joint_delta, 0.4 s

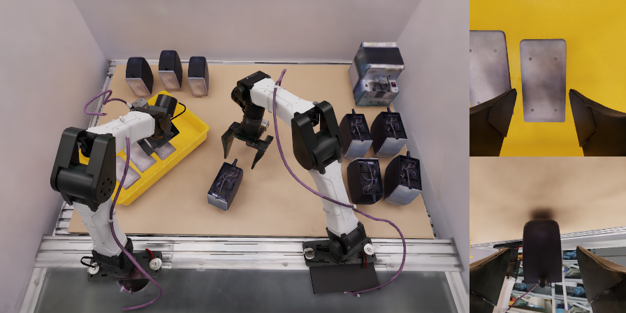R joints 29 134 115 -85 -22 55, 284 -40 75, -40 21 -89, -48 -88 1, 88. L joints -19 110 71 -31 -30 -54, 394 234 28, 42 38 -82, 66 -75 -1, 70. Camera -117 -5 842, 47 -2 -88, -6 -100 -1

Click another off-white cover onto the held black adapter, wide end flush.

R517498466529470519501 L499506494514500500499
